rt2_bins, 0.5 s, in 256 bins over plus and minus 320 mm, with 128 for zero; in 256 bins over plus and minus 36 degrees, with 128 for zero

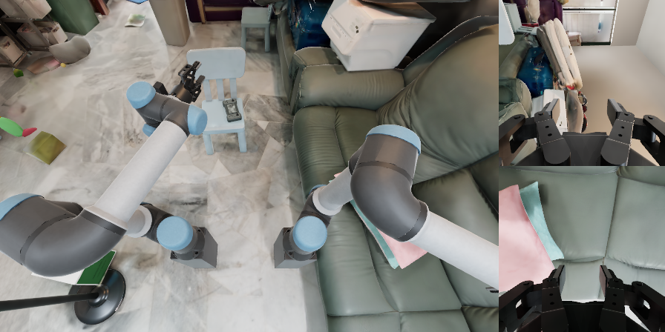R -151 -746 749, -2 14 -99, -99 -14 0, 42. L 519 161 954, 90 -42 11, -11 2 99, 58. Camera -181 -29 1494, 49 1 -87, 1 -100 0

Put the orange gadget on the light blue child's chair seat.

0 127 129 128 127 129 128 129 128 128 128 128 128 128 80
